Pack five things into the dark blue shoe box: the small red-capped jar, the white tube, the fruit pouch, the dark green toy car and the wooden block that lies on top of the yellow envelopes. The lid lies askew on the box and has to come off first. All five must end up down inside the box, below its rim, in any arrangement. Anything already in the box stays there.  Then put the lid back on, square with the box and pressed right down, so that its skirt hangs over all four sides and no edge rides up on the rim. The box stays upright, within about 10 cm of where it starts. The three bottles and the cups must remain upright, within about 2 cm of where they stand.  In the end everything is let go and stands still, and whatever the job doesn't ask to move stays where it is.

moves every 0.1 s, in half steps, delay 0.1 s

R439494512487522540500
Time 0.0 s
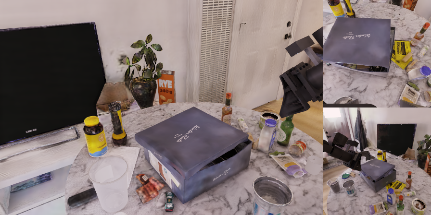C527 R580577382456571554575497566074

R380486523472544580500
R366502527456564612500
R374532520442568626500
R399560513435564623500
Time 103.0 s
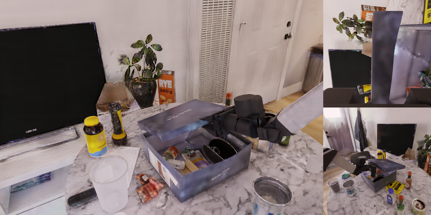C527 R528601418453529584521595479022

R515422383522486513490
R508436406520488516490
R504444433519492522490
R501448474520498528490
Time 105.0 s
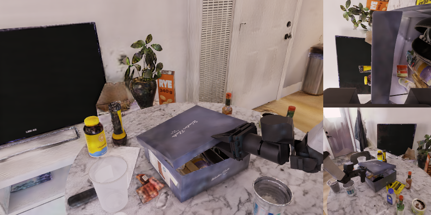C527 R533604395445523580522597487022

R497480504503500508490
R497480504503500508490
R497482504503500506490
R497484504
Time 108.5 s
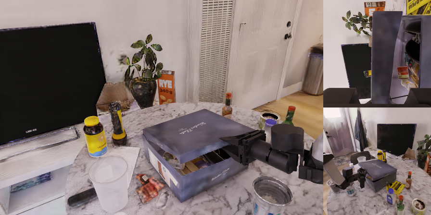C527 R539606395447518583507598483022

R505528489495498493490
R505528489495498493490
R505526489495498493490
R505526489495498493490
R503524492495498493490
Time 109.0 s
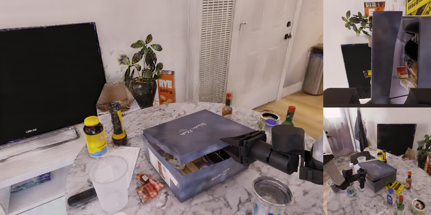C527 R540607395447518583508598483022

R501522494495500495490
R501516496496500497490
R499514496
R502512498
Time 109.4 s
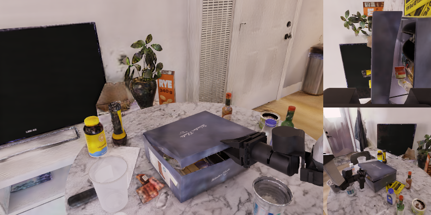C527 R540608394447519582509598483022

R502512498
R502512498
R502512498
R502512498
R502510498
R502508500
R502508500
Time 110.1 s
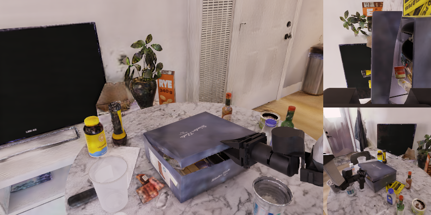C527 R540609394447519582508598482022

R502508500
R502508500
R502508500
R502508500
R502508500
R502508500
R502508500
R502508500
R502508500499500496514
R502508500499500496512
R502508500499500496511
R497484504504500503500
R493460505507500509500
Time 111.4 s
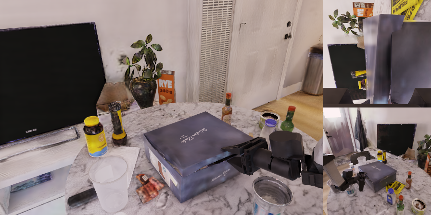C527 R542617392449529581517596477032

R496460499505500507500
R495452495505500509500
R495438491507498511500
R494430497510500515500
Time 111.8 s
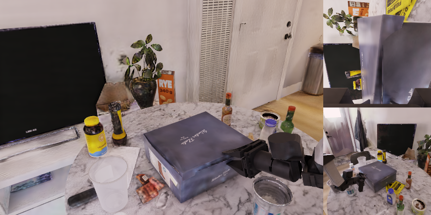C527 R543619391449533580521594474032

R493430505510500517500
R495464505501502510500
R498494502490502501500
R496500502486502498500
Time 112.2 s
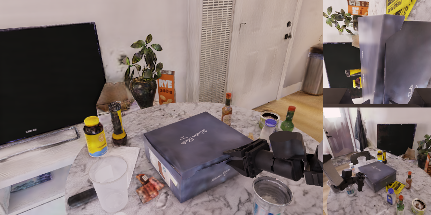C527 R543619389450535579523593473032

R493496505484500498500
R484474514490500503500
R480466521493500505500
R480466519497500506500
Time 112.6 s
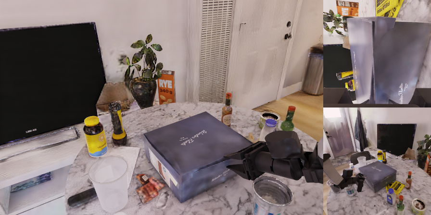C527 R543622389452543576526590465033

R484468516499498508500
R488468514503500508500
R490468513503498508500
R490466513503498508500
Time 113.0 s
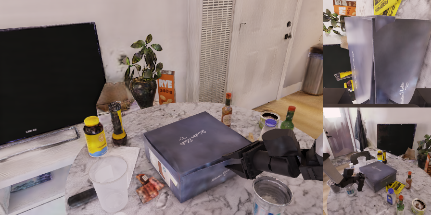C527 R542622389452545575526589463033

R490468513503498508500
R490468513505500507500
R490468513507500507500
R491470511507500507500
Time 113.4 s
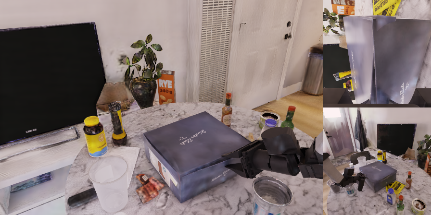C527 R542622390452547574527588462033

R491470509507500507500
R493476507505500507500
R494484503505500505500
R496490502
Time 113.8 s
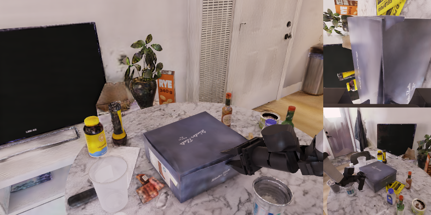C527 R542619391451545575525589463033

R496492502
R496492502
R498494500
hold
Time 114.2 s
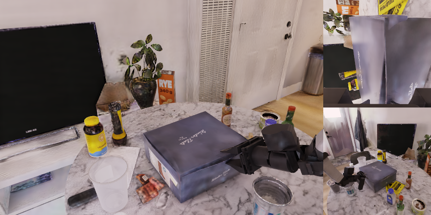C527 R541618391451543575524590464033

hold
hold
hold
hold
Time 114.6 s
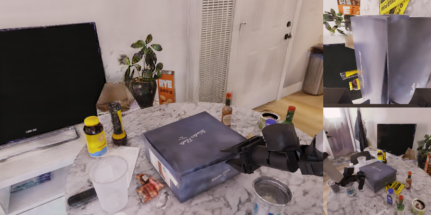C527 R541618391450542576523591464033

R502504500
R502504500
R521544477471500477512
R543582454442502455512
R530558466442502459514
R510522483454502474505
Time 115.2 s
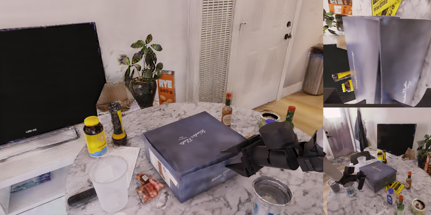C527 R542620389454553571530585456047

R505516493470502486500
R508524499481504492500
R515542494485504490500
R515550494485504490500
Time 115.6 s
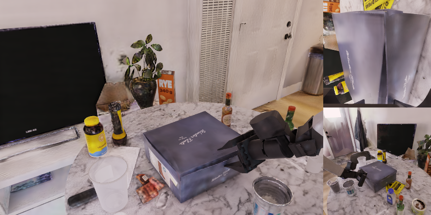C527 R540619389456562565533579448052

R515548494487504490500
R515548494487502490500
R515542494487502490500
R516540496489502489500
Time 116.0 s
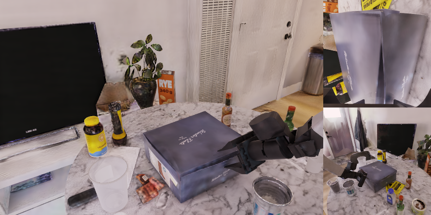C527 R540620389456563565533578447052

R513540494489502489500
R513540494489502489500
R513536494489502491500
R510522497493502495500
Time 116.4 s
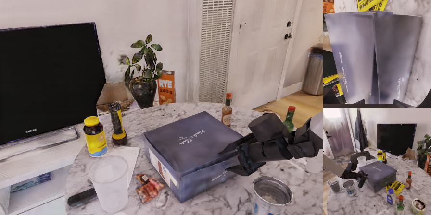C527 R541623389458565563535576445052

R506512499
R506512499
R506512499
R506512497
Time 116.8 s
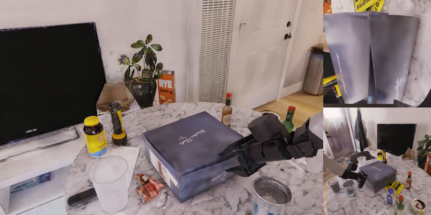C527 R541624389458566562535575444052

R506512497
R508512497
R506512497
R506512497
R506510497
R505510495
R521504487493500489500
R533496478488502481500
R542462468487502479511
R549428459492502481511
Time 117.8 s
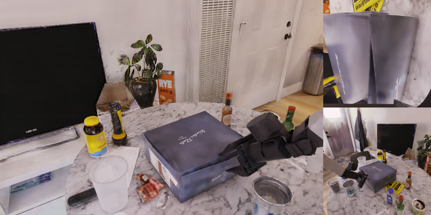C527 R542624388461569561537572442055

R528366464504500499516
R492302481521500524510
R471318498526500531507
R466362504522500529500
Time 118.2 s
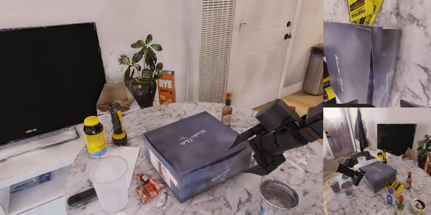C527 R549613383466574558542567439075

R479418507515502520500
R488448504512502515500
R485446506512502515500
R483442508514502516500
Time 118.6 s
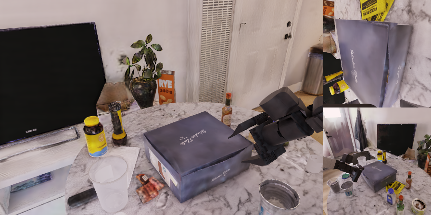C527 R548606383463572559540570441074

R483442506512502517500
R483446506512500517500
R483456508510500515500
R487472508507500511500
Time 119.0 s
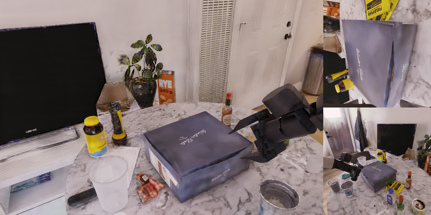C527 R547602383461568562537573443074

R491488505503500506500
R494496503
hold
hold
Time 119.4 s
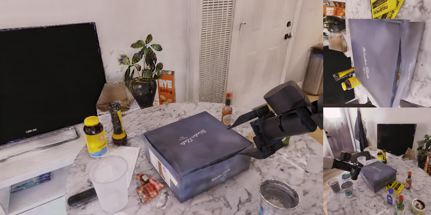C527 R546599384459565564534576445074

hold
hold
hold
R500504498
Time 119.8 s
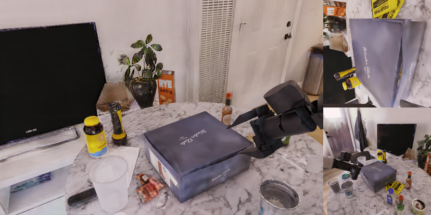C527 R546599384459565564534576445074

R500504498
R500504498
R500504498
R502506498
